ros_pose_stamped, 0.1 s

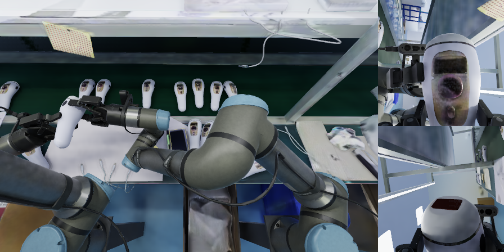R 401 390 280, 5 98 17, -10 17 -98, 68. L 355 399 281, 33 -91 24, 2 26 97, 60. Camera 77 4 757, 48 -1 -88, 0 -100 1
right_pose: {position: {x: 0.4015, y: 0.3897, z: 0.2798}, orientation: {x: -0.643, y: 0.054, z: 0.022, w: 0.764}}
right_gripper: {position: 0.0682}
left_pose: {position: {x: 0.3553, y: 0.3987, z: 0.2810}, orientation: {x: 0.602, y: 0.139, z: 0.093, w: 0.781}}
left_gripper: {position: 0.0604}

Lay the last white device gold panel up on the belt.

right_pose: {position: {x: 0.4012, y: 0.3900, z: 0.2797}, orientation: {x: -0.644, y: 0.054, z: 0.022, w: 0.763}}
right_gripper: {position: 0.0873}
left_pose: {position: {x: 0.3550, y: 0.3990, z: 0.2809}, orientation: {x: 0.602, y: 0.139, z: 0.092, w: 0.781}}
left_gripper: {position: 0.0198}
